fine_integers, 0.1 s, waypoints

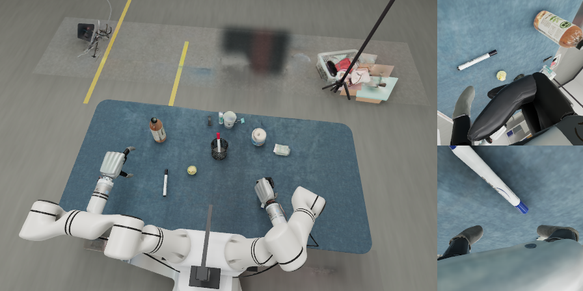R 334 -263 67, 45 -44 -78, 74 67 5, 71, tips 2 83 135, -6 146 144, -16 85 90, -29 92 71, -48 91 67. L 331 374 224, 43 -49 -75, 87 1 49, 103, tips 3 70 139, 11 162 138, 21 84 89, 45 91 98, 52 87 60. Camera -99 -32 1259, 47 3 -88, 10 -100 2
33400,-26341,6672,10398,22646,-2929,7135,218,8315,13464,-578,14604,14429,-1556,8492,9045,-2893,9224,7068,-4792,9071,6652,33089,37405,22369,18246,15979,-19,10289,262,7012,13901,1107,16203,13767,2142,8422,8864,4544,9071,9800,5214,8730,6042

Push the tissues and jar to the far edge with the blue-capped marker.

28931,-24845,5774,9627,22656,-3043,7737,225,8364,13432,-586,14551,14432,-1556,8492,9045,-2893,9224,7068,-4792,9071,6652,33089,37405,22369,18246,15979,-19,10300,262,7012,13901,1104,16214,13764,2142,8422,8864,4544,9071,9800,5214,8730,6042
